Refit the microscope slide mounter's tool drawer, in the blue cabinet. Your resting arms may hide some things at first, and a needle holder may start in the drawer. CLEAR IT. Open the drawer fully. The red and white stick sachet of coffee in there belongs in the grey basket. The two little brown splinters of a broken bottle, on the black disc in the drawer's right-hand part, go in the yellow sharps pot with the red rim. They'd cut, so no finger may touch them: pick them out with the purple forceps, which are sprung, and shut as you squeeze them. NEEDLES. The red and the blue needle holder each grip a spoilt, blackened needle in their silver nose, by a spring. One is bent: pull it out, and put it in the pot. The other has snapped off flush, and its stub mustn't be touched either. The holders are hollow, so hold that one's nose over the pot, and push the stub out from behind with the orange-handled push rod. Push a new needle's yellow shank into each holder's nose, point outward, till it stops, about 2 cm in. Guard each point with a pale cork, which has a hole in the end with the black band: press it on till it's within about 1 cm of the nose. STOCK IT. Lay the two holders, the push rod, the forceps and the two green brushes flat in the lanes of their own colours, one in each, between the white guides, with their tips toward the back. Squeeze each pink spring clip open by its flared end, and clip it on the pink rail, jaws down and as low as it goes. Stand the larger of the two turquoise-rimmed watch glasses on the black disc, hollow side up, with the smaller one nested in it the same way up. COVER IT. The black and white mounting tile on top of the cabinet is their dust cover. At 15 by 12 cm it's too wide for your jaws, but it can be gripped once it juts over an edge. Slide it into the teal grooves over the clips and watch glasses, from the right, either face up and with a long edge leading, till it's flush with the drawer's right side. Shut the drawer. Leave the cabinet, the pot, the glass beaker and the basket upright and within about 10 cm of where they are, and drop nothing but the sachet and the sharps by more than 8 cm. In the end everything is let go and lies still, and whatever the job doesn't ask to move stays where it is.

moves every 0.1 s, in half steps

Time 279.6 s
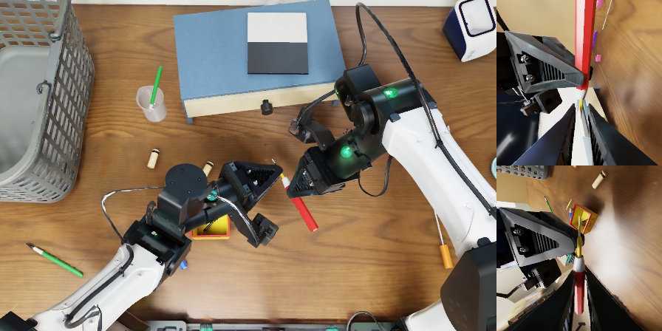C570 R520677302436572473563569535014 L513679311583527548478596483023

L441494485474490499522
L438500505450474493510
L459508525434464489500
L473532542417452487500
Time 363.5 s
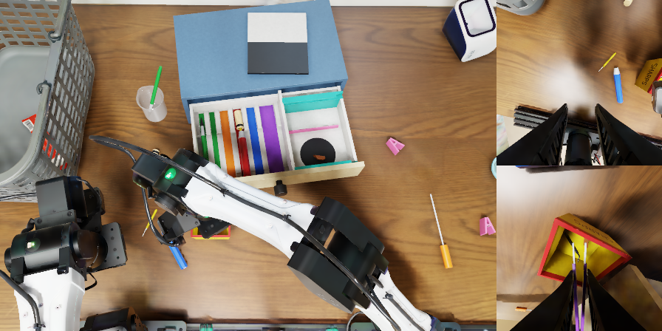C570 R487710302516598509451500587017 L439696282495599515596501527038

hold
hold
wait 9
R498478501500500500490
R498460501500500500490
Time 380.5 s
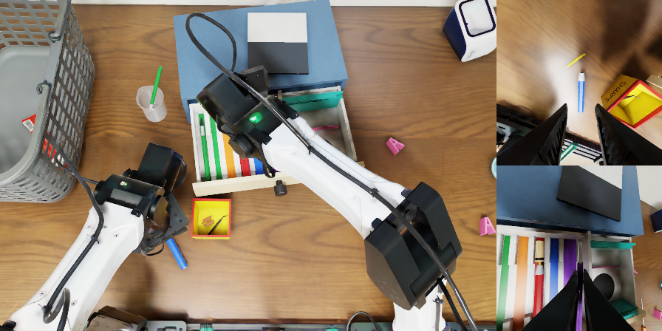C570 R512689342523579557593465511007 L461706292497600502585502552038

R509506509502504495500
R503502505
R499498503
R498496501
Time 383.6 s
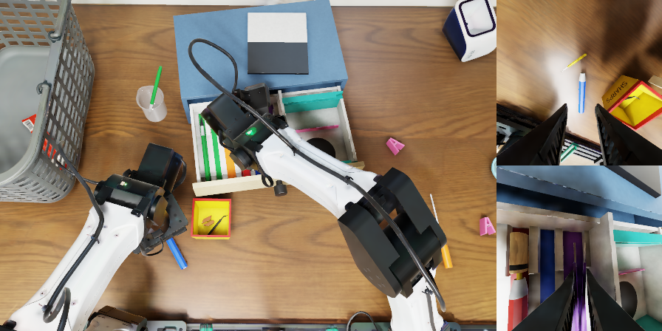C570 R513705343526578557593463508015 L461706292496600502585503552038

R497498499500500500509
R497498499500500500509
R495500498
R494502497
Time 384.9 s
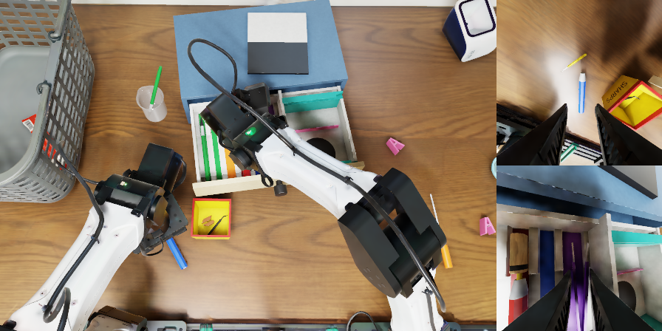C570 R513705343526578557592463508023 L461706292496600502585503552038

hold
hold
hold
hold
R497500502 L501530502
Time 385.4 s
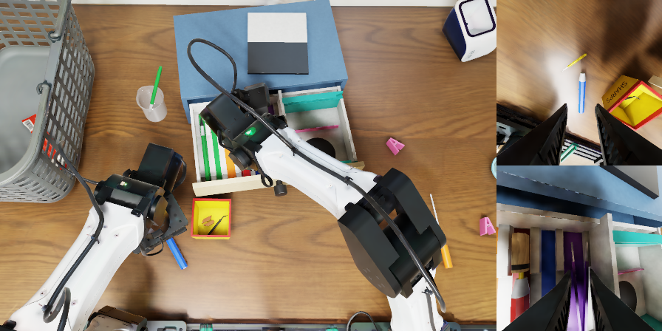C570 R513705343526578557593463508023 L461707293496600503585502552038

R494500501 L500558504
R491500500 L497572499
R489500501 L495570496
R494500501 L496550497
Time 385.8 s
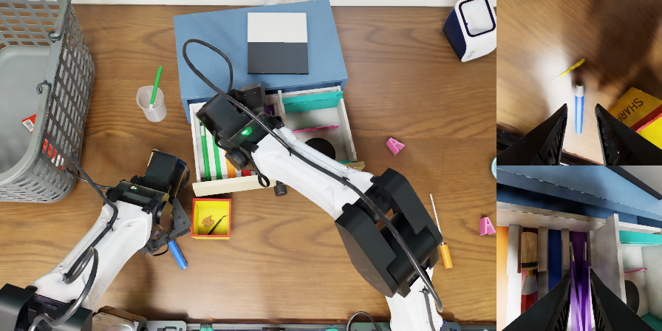C570 R511705343525579556593464509023 L461718294496600503585502553038

L497536495
R497472502 L498526497
R492442502 L499526498
R496402509504502500516 L498516497
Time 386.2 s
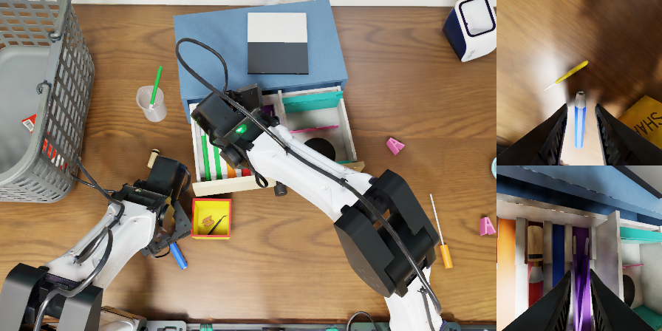C570 R510702340526581553592462512027 L461723294496600502585502553038

R505374520508504502516 L500508496
R565396530502506503507
R620422538496508505500
R671446530488510502500
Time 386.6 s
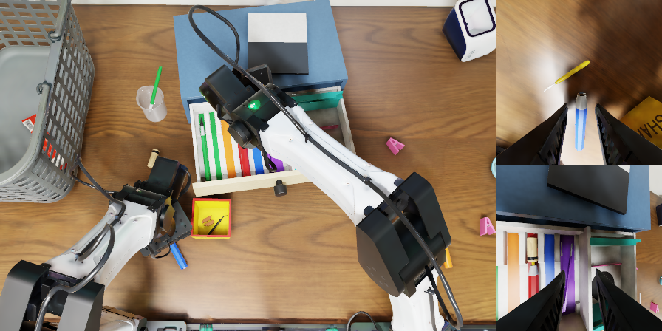C570 R518691344526584548593465511039 L461723294496600502585502553038

R692460516484506500500
R683472491482500501500
R674480476480496502500
R669482462483494507500 L499502498500502500462
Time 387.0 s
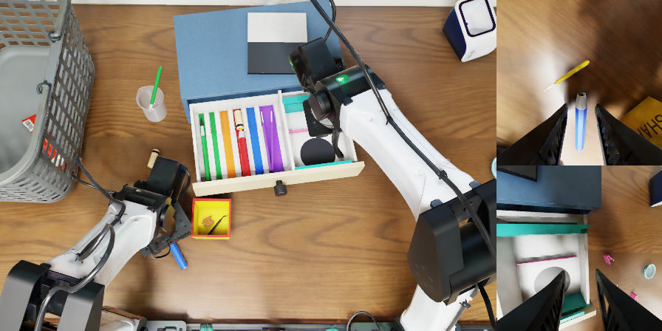C570 R548691342526591533595469509039 L461723294496600502585502553026

R665484451487494510500 L499502498500502500462
R656486435489492513500 L500502496498502501486
R649490426492492514500 L498500497498500501487
R637496409495490516500 L498500497498500501487
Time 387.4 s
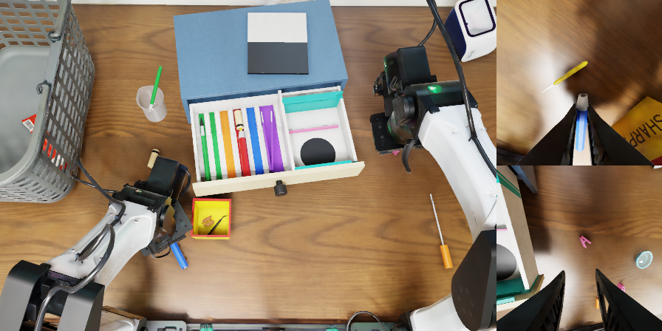C570 R574692331519595523597478509039 L461723294496600503585502553014

R627500399498490517500 L498500497
R610506386505488520500
R599510378509488520500
R576520366516486521500
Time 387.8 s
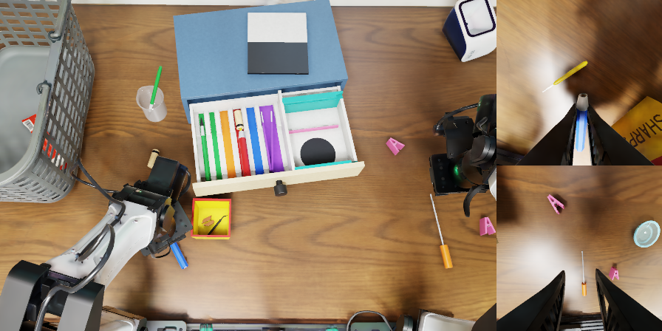C570 R594695310507598521600492505039 L461723294496600503585502552014

R560526361522486520500
R531534363532484516500
R514540373541484511500
R493536405540484503500
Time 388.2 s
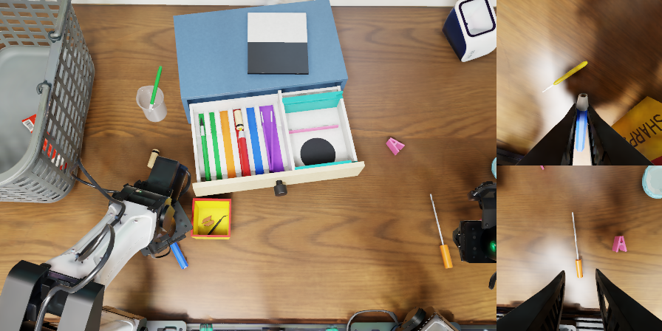C570 R601703286496594533600504500039 L461723294496600503585502552014

R485528437540482494500
R490514474529482491500
R495504491518484492500
R501498502511488491500
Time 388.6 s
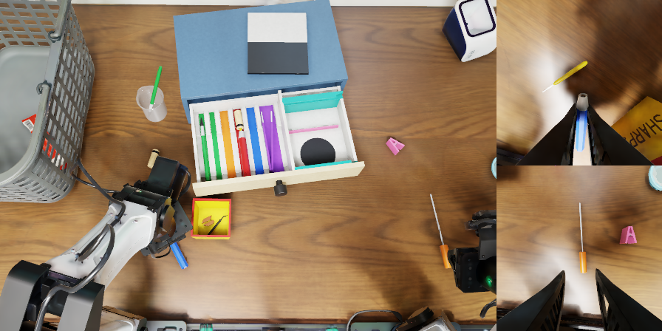C570 R599705280494589545600504506039 L461723294496600503585502552014

R503500498507494492500
R504502495505498493500
R506504494503500494500
R504502495
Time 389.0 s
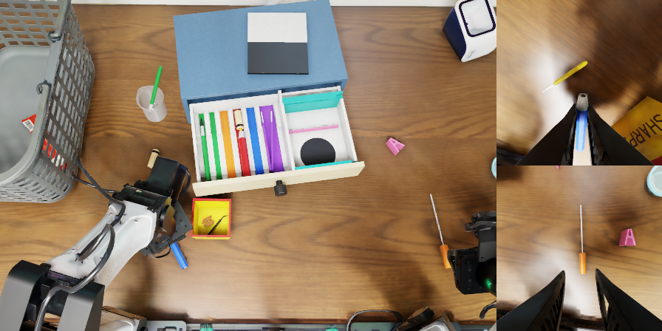C570 R599705280494588546600502508039 L461723294496600503585502552014

R503502498
hold
hold
hold
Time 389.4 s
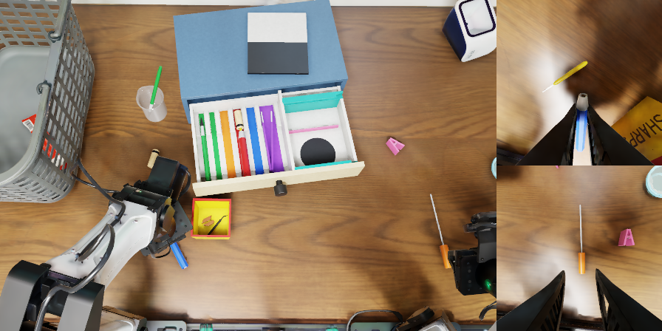C570 R599705280495588547600501508039 L461723294496600503585502552014

hold
R501528506 L503468496501498497490
R501558513 L505436493501496493490
R492574514496500505500 L524400486512484473490
R485576511493502508500 L550374495526472453490
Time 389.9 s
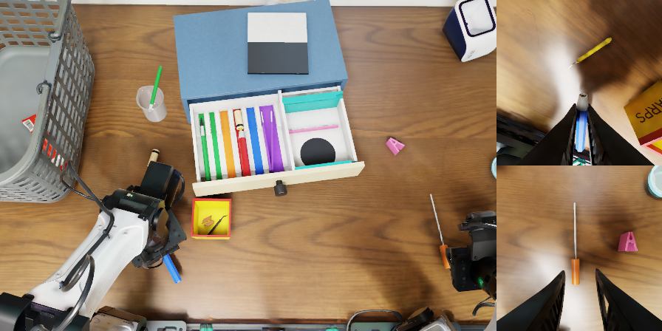C570 R601714283498587550600497509039 L459716285497600496584504555014

R485560506491504509500 L588378501527460430490
R488542500492504507500 L618392510523452414490
R491534500492504507500 L639418539510456412490
R494532501493504504500 L649432561500462415490
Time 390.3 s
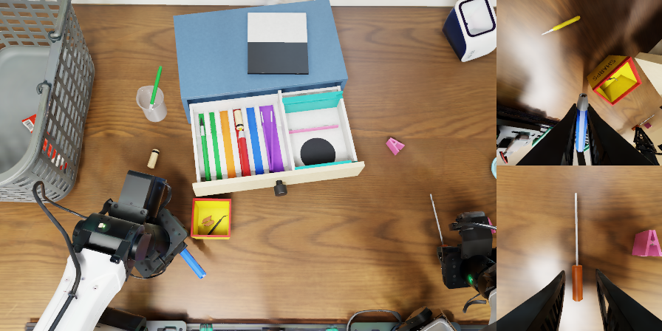C570 R600720284497587550600498509039 L472704287530595511566472569014

R492524498493504504500 L637446561493472426490
R493516495493504504500 L620448547487480436490
R495510496493502504500 L584448531491488455490
R495508496493502504500 L557452521496494468490
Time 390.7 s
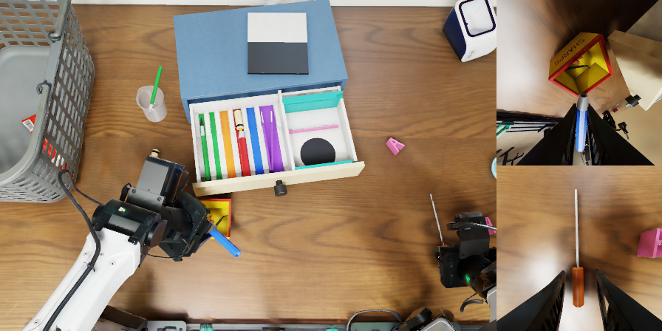C570 R600722284497587549600499509039 L485703292549587509551463578014

R495508496492502502500 L539454517503496477490
R495508496492502502500 L533456518508500482490
R497508495492502502500 L530458520509500483490
R497508495495502503500 L528458521509502483490
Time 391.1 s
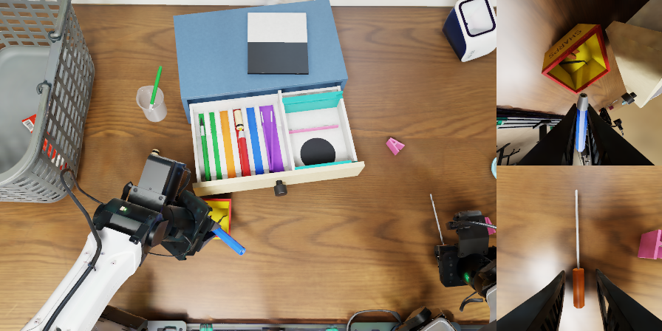C570 R600722285497587549600499508039 L487701293553585509548462579014

R499506494496502500461 L522464515508502486490
R499506494496502500461 L514476508506502490490
R496506493495502503486 L506488503
R496506493495500503486 L504494503
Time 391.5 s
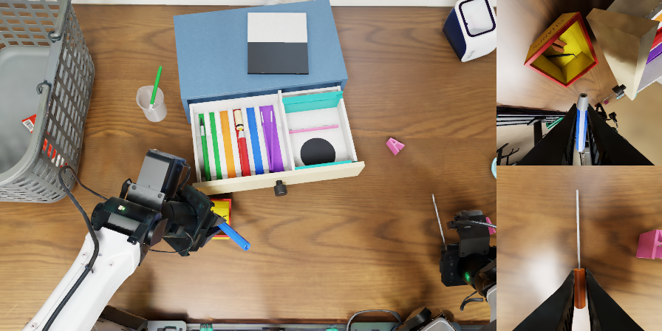C570 R600722285497587549600499508014 L489697294557581511546458578014

R496506493497500502486 L501498502
R497504495 L499498503
R497504495
R497504495
